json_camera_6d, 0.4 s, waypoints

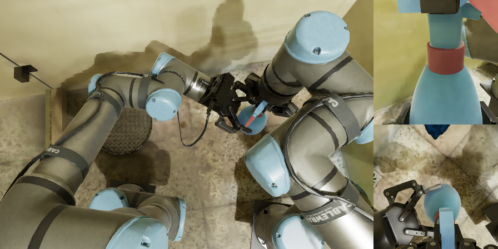R 188 -47 681, 4 24 97, 74 65 -19, 16. L 197 -16 795, 86 46 21, -42 89 -20, 77. Camera 1171, -7 -24 -97
{"right": {"position": [0.188, -0.047, 0.681], "rotation": [0.674, -0.723, 0.155, 0.738, 0.648, -0.187], "gripper": 0.016}, "left": {"position": [0.197, -0.016, 0.795], "rotation": [0.279, -0.083, -0.957, -0.419, 0.886, -0.199], "gripper": 0.077}}

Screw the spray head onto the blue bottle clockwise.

{"right": {"position": [0.188, -0.047, 0.681], "rotation": [0.786, -0.606, 0.124, 0.617, 0.757, -0.213], "gripper": 0.000}, "left": {"position": [0.197, -0.016, 0.795], "rotation": [0.277, -0.083, -0.957, -0.419, 0.886, -0.198], "gripper": 0.038}}
